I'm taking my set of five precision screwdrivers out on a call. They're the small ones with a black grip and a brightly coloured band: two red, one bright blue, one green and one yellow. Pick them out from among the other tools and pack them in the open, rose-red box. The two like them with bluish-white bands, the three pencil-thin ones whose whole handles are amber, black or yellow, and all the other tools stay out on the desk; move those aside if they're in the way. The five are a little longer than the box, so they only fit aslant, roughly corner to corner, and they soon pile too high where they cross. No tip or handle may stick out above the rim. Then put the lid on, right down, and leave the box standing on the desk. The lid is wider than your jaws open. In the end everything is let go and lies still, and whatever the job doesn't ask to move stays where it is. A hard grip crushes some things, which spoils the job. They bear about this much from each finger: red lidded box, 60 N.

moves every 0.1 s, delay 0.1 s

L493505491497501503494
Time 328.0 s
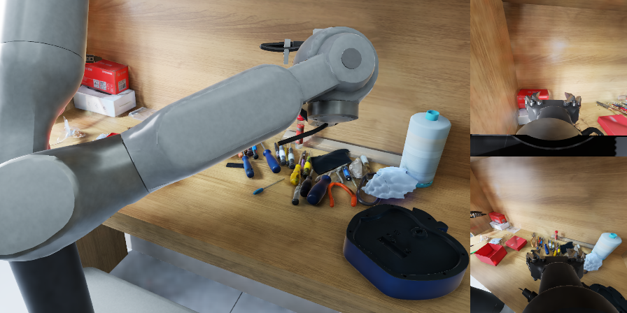C531 R529586427503558582600502496090e447566329 L401587526556528578581499441089e308563395

L485510482494503506494
L475515469490505510486e467470493
L468518461487506513489e461462493
L464520456486507515484
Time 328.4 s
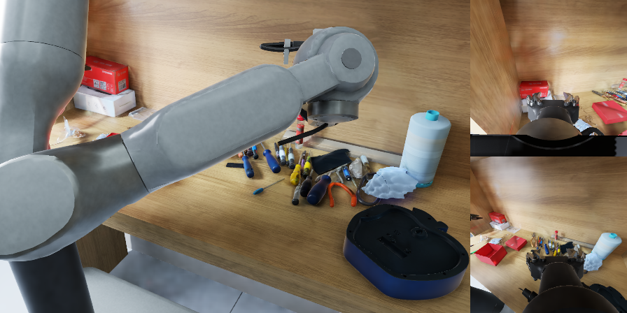C531 R529586427503558582600502496090e447566329 L393592517556543571578501438078e300556393

L463520456486507515488
L463521455486507515484
L463521455485507515487e466453504
L463521455485506515484e467452510
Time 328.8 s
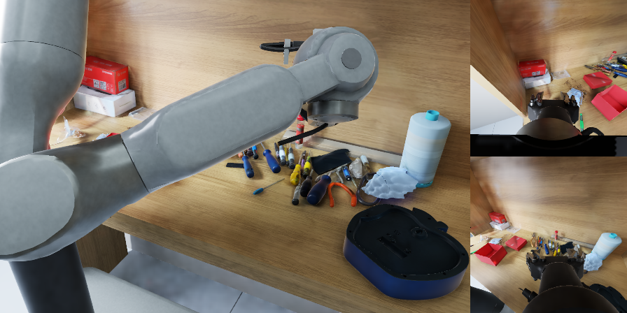C531 R529586427503558582600502496090e447566329 L378602499551568554571503430059e286538392

L462521456486507515486
L465520457486507514484
L465520460487506513487e459435558
L474515468490506510488
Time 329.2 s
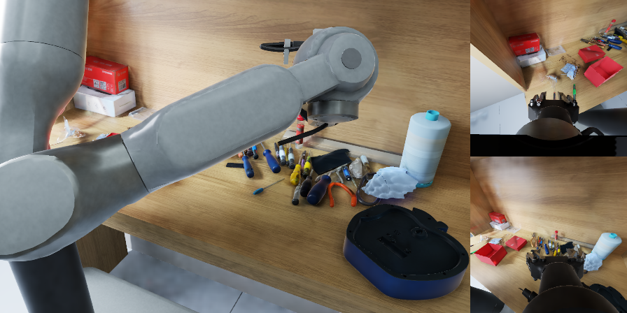C531 R529586427503558582600502496090e447566329 L364610481539586534565501424039e273518401

L482511476493504508493
L491505489496502504500e493485521
L498501496e497492511
hold
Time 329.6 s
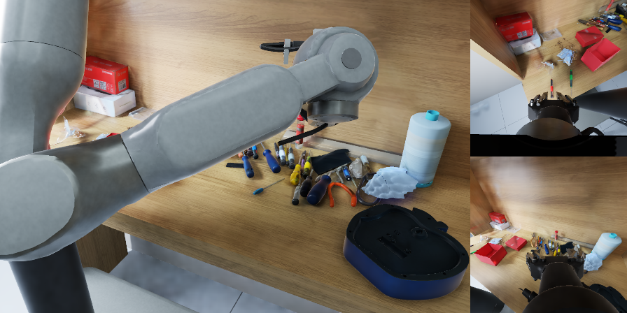C531 R529586427503558582600502496090e447566329 L357614474532591525561500421030e266507414

hold
hold
L506508504
L511516509500499500500
L518529515
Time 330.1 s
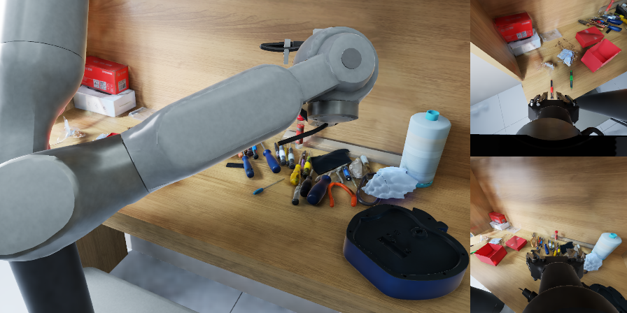C531 R529586427503558582600502496090e447566329 L359615475533591525561500421030e266509418

L524536519500498500500
L524539519
L522538517e514540536
L514531512e511526528
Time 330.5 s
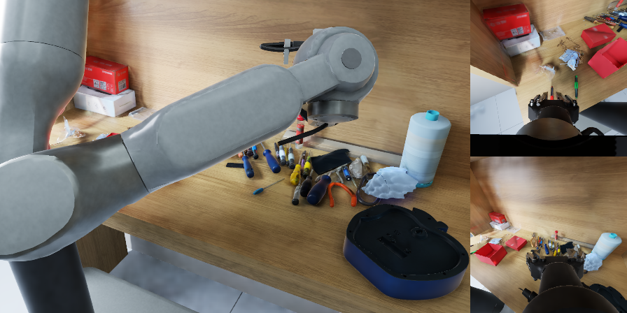C531 R529586427503558582600502496090e447566329 L368629482532591526563500422030e269524434

L508523508
L503513502
L501505500e501501506
Le500498506
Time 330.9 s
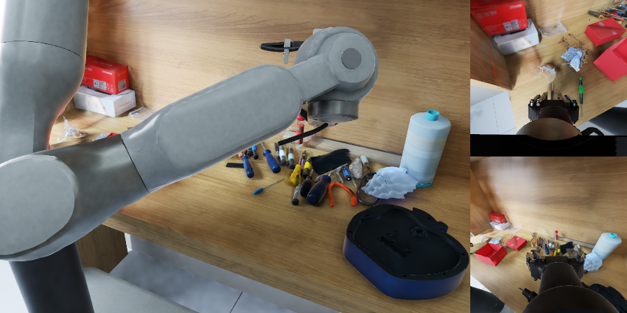C531 R529586427503558582600502496090e447566329 L372636485532591526563500422030e272532440

hold
hold
hold
L499501500500500500492
L499500500500500500492
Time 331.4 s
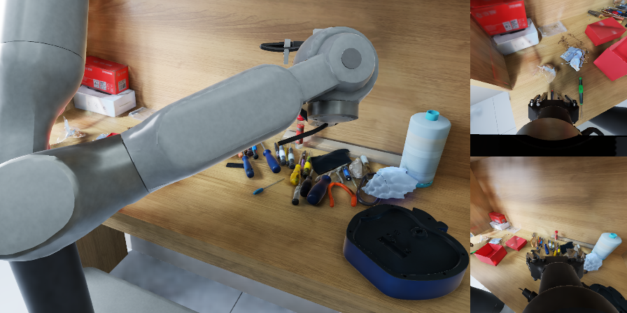C531 R529586427503558582600502496090e447566329 L372636485532591526563500422029e272531441

L500500500500500500484
L500500500500500500485
L500500500500500500487
L500500500500500500491
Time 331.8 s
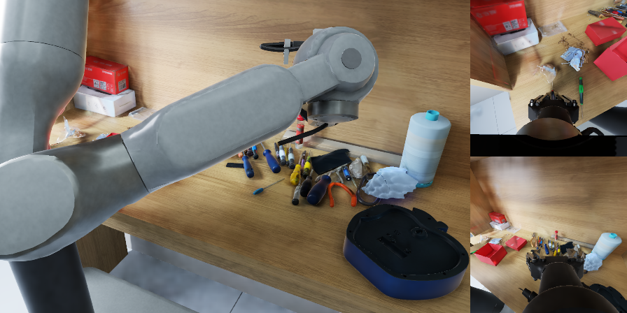C531 R529586427503558582600502496090e447566329 L371636485532591526563500422010e272531441

L500500500500500500493
L500500500500500500493
L500500500500500500495
hold
L491495492
L481489485
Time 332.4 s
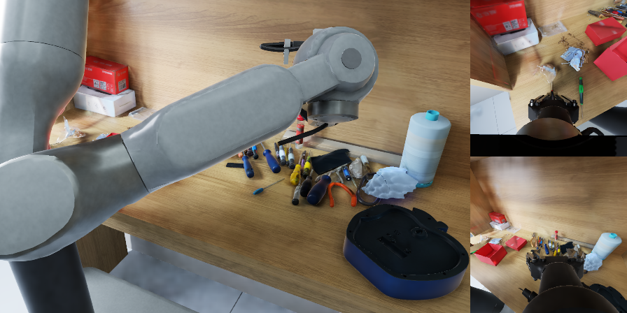C531 R529586427503558582600502496090e447566329 L371636484532591526563500422008e271528443

L484467486e488439533
L492448492e493426547
L517443493500504497493
L535449488499506494493
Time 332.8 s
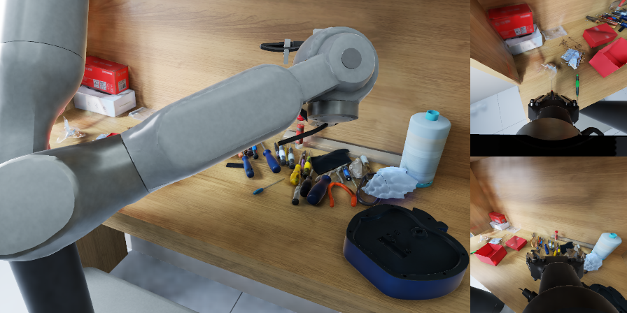C531 R529586427503558582600502496090e447566329 L366623481532591525563500422008e269508455

L552467487499508491493e533466588
L562484485499509490493e581448656
L560495482499512492493e595466641
L568496476498513490493e586499594
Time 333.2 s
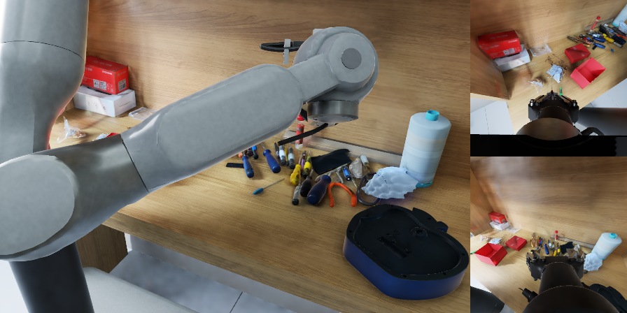C531 R529586427503558582600502496090e447566329 L385611476545587521555492417008e282496482

L567496477498512490493
L563495482499510490493
L565494484499510489493
L564495485499510489493
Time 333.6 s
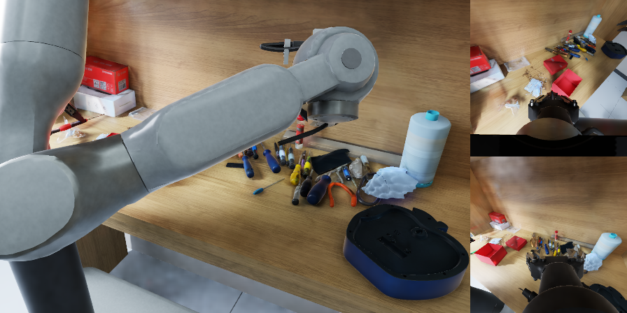C531 R529586427503558582600502496090e447566329 L412609467559580510539483410008e310499509

L561495486499509490493
L558495487499509491493
L545496491499507493493e542504511
L500500500500500500493
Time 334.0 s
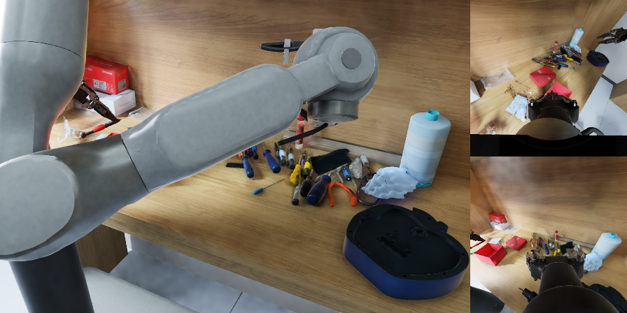C531 R529586427503558582600502496090e447566329 L430607464568573504530478407008e324504515

L500500500500500500493
L502499502
hold
hold
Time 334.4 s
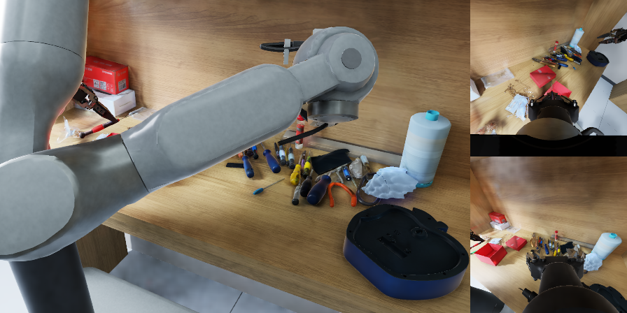C531 R529586427503558582600502496090e447566329 L429607464568573504530477407008e323504514

hold
L491493499499500497493
L481488498498500494493
L469484496496500492493
L465481495495500491493
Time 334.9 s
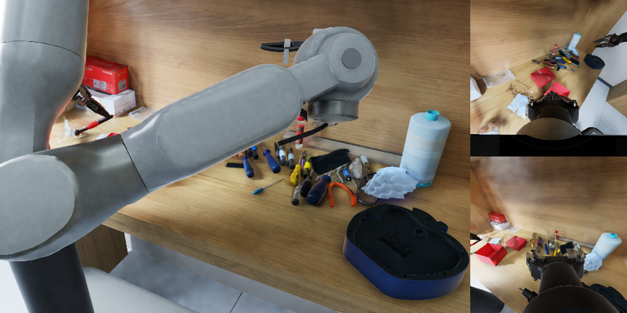C531 R529586427503558582600502496090e447566329 L425603464573568502527474408008e313502509

L463480496495499490493e432481452
L465480496495499490493
L471485497496499493493
L479488499497498495493
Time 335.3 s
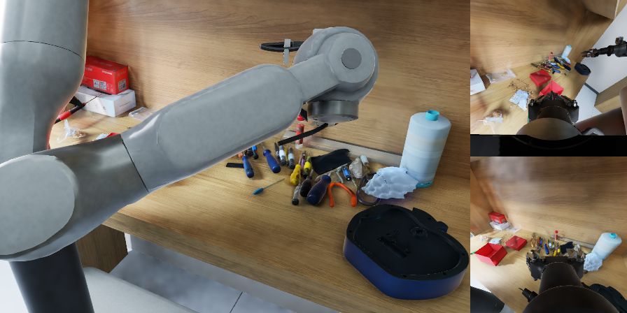C531 R529586427503558582600502496090e447566329 L411595462582557497523464410008e286496489

L490493501499499497493
L500496503500498498493
hold
hold
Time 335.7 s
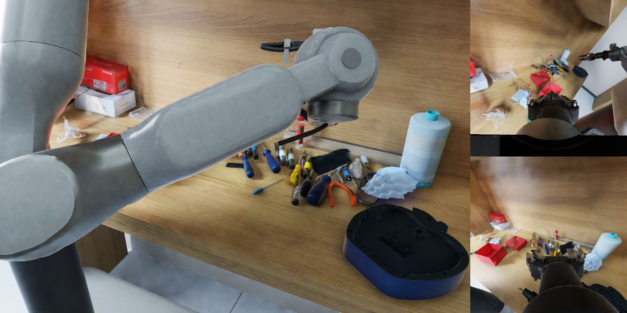C531 R529586427503558582600502496090e447566329 L407593462584554498522462410008e272500468

hold
hold
L499501501e499501498
L498503504500498501493e498503495
L497506509500496502493e497505493
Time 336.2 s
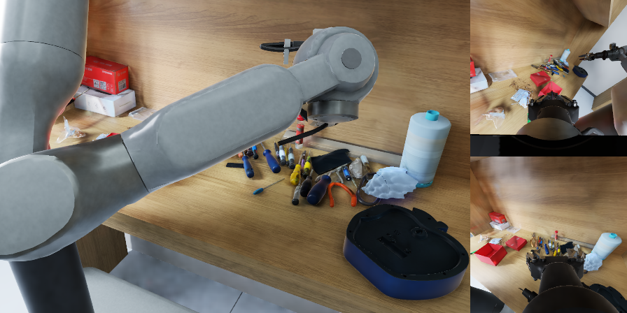C531 R529586427503558582600502496090e447566329 L407593462584555498523462410008e272501468

L496508512500495503493e496507491
L495510515500493503493e496511488
L496512517500492503493e496515486
L498513516499492504493e497519486
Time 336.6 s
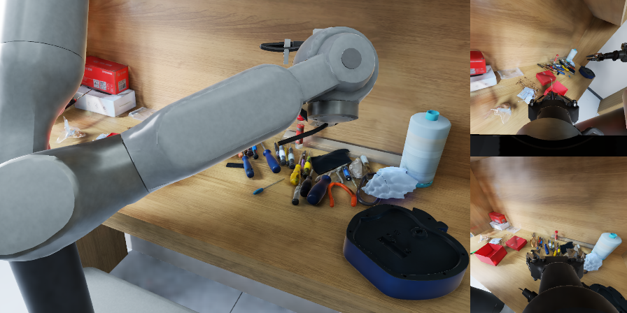C531 R529586427503558582600502496090e447566329 L406596467582558505531463412008e271504464

L502512515499492503493e499524488
L507511512499493502493e501528489
L512512508498494502493e504533492
L518510505497496501493e508536497
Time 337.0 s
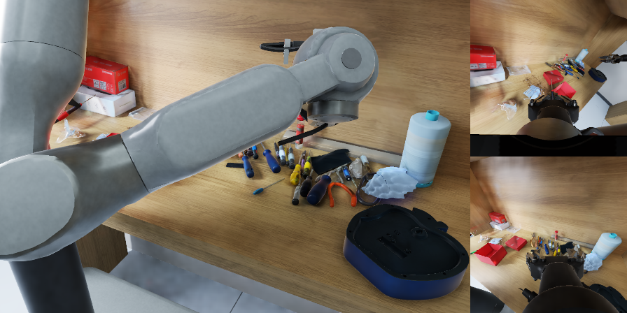C531 R529586427503558582600502496090e447566329 L407601473578561512542464417008e271514459

L524508501497498500493e511537502
L528506497e516538507
L532504492499502500493e520537512
L535502488499505501493e523535518
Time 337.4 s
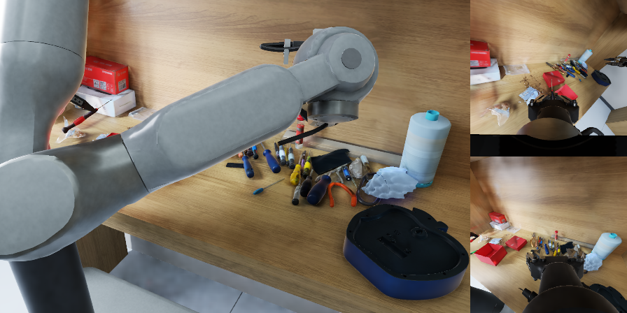C531 R529586427503558582600502496090e447566329 L417605473577563513544462419008e276528461

L535501487500507501493e527532523
L534499485502509501493e528526526
L530500485503510502493e529521529
L527499485504510502493e530516530
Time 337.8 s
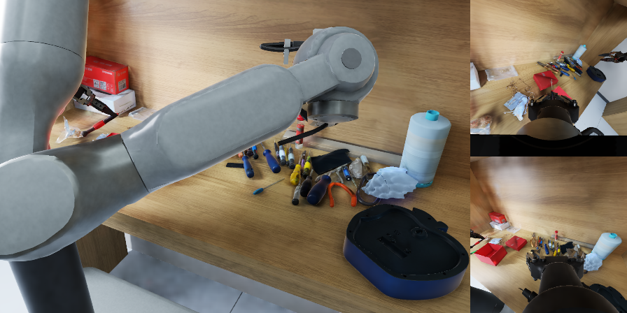C531 R529586427503558582600502496090e447566329 L430605467577564506537464414008e286540469

L523500487505510503493e529511529
L519500488505510503493e527508527
L514501491505508503493e524504524
L509502493505507503493e519501520
